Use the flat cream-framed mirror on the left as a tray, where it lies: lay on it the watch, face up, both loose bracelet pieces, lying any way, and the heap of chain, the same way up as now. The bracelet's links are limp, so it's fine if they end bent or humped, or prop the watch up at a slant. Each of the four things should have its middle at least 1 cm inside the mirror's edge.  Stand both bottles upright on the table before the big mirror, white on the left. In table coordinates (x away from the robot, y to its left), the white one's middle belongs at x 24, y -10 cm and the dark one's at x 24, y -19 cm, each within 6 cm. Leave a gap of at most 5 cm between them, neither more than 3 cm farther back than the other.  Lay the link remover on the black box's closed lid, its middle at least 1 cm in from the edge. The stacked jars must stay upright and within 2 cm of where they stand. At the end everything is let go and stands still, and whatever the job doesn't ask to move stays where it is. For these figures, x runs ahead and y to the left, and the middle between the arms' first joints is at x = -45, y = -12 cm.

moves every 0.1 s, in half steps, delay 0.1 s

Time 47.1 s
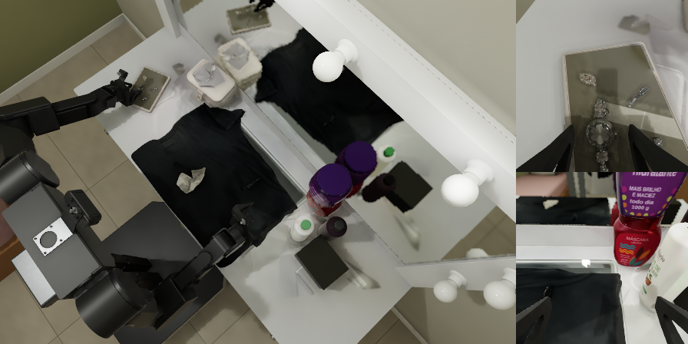C573 R498800302571537560565498424099e416811219 L367832443543567561582500442051e292760377

L495510495
L497510495
L497508495
L495506495
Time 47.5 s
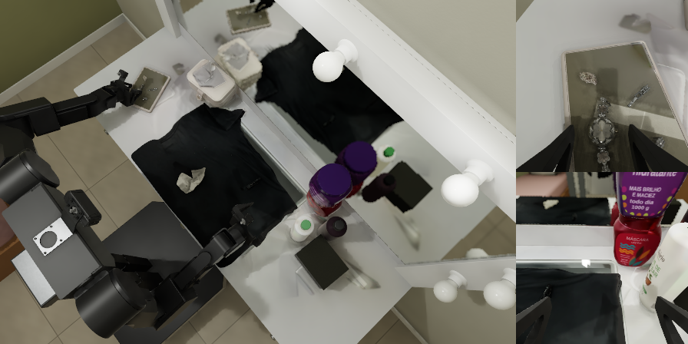C573 R498800302571537560565498424099e416811219 L367833443543567561582500443051e292760377

L498504499
L498500500
L500500500
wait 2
R516504482 L500482500
R532510463 L500464500
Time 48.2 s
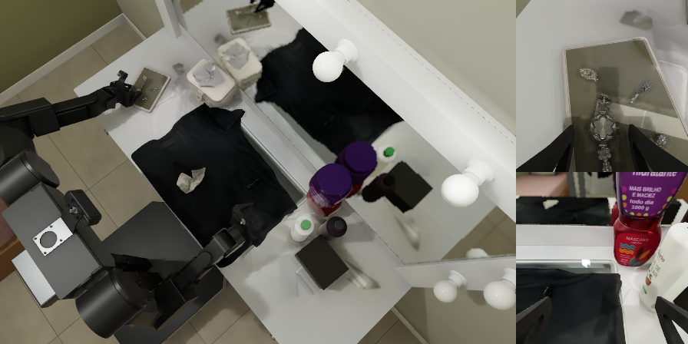C573 R498799302571537560565499424099e417810218 L366834443542567561582500443051e291760377

R562520427 L502436500
R580534404495502503500 L503416503
R582540398493504504500 L507408502
R576538405493504504500 L508410498
